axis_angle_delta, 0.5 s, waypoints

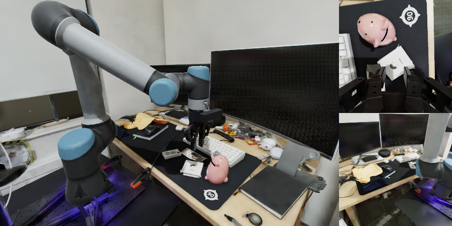R 320 -308 144, 0 0 -100, -94 34 0, 33. Camera -215 -576 487, 75 57 -33, 59 -81 -4

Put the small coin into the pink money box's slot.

position: 2.5 16.2 -0.4; rotation: -0.03 -0.01 -1.00 5.4; gripper: 3.2
